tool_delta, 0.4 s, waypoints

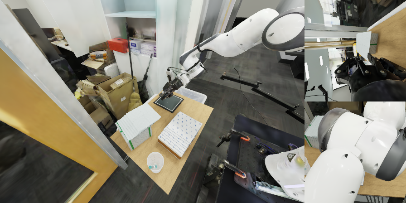R 42 496 547, -76 34 -55, 27 94 20, 39. Camera 753, -4 70 71, 100 5 0

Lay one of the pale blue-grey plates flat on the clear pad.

R505513504499498499501
